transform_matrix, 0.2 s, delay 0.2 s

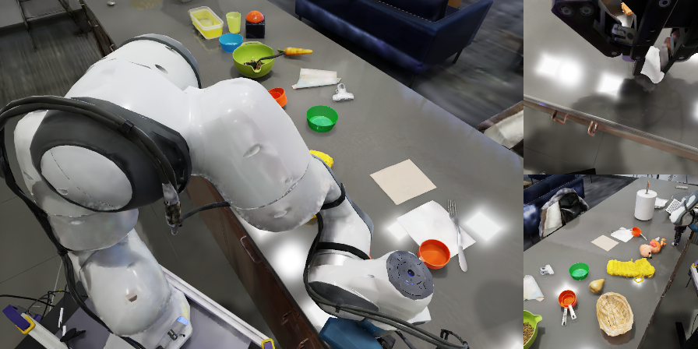R 176 -437 22, -1 -2 -100, -20 -98 2, 21. Camera -54 -322 781, 55 30 -78, 48 -87 0
matrix: 0.980 -0.198 -0.015 0.176 -0.198 -0.980 -0.019 -0.437 -0.011 0.022 -1.000 0.022; gripper: 0.021

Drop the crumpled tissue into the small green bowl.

matrix: 0.977 -0.210 0.024 0.228 -0.210 -0.978 -0.005 -0.404 0.024 0.000 -1.000 0.118; gripper: 0.000
